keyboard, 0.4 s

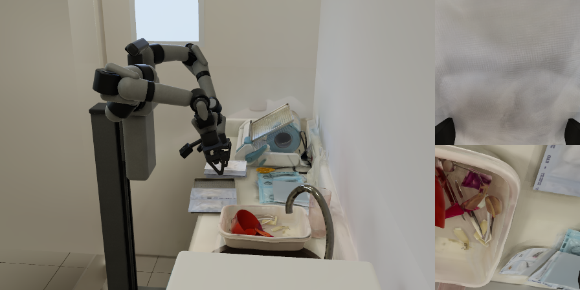R 2 606 1448, 26 97 5, -16 -1 99, 89. L 38 767 1886, 26 97 -4, 14 0 99, 65. Camera 829, 0 34 94, 100 0 0

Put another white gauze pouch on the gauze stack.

R> x1 L> d1 f8 w1 x4
